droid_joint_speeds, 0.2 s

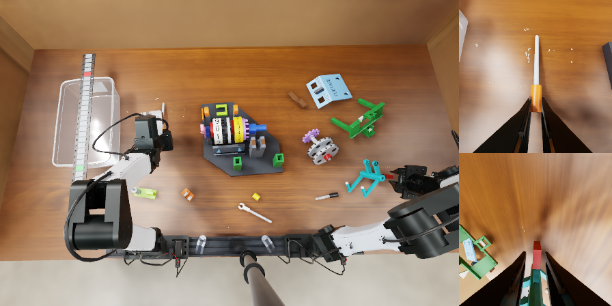R joints -66 105 65 -44 -24 30, 210 -523 46, 41 11 -91, -91 8 -40, 30. L joints 2 94 38 3 -3 -3, 373 260 35, 60 5 -80, 8 -100 0, 16. Camera 29 18 894, 30 0 -95, -1 -100 -1

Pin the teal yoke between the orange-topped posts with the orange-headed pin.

[0.02, 0.02, -0.05, 0.08, 0.00, 0.04, 0.70, 0.00, 0.00, 0.00, 0.00, 0.00, 0.00, 1.00]
